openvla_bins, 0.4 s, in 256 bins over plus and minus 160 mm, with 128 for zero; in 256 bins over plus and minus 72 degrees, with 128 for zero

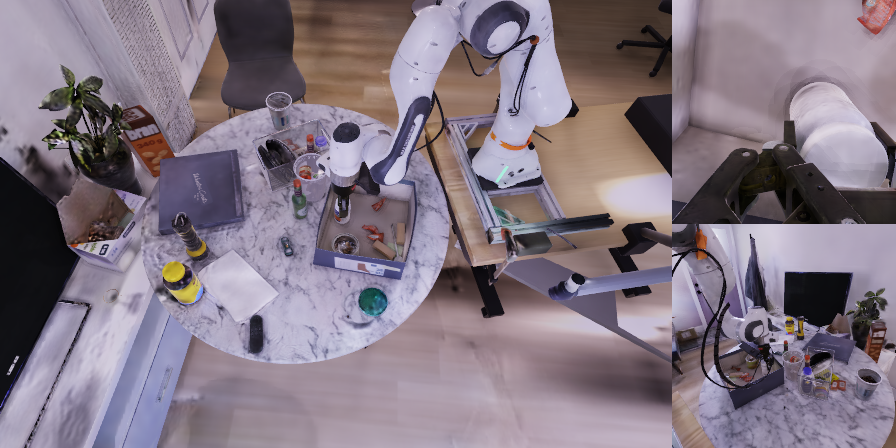R 21 -51 1296, -2 53 85, 3 85 -53, 53. Camera 1136, 0 -53 -85

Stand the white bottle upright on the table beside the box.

138 77 72 128 128 128 38
